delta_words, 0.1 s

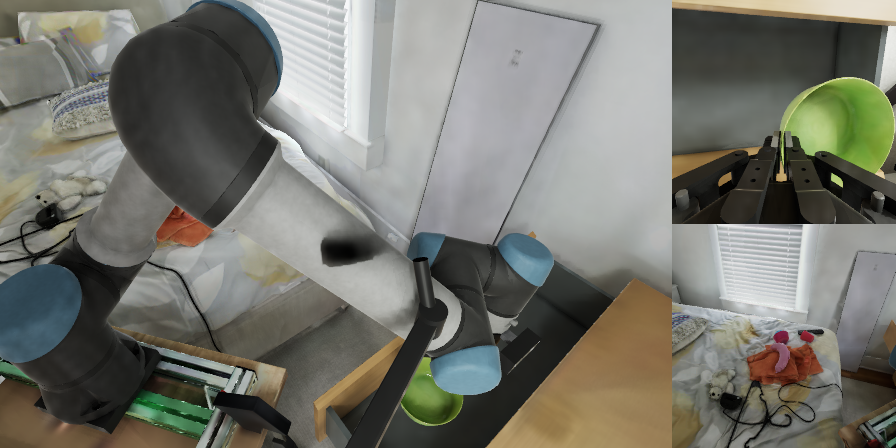R 215 652 316, -20 97 -12, -77 -23 -59, 3. Camera 752, 0 67 74, 100 0 0

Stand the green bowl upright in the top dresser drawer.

R down 72 away 2 tipnear 2 tipleft 1 close 3
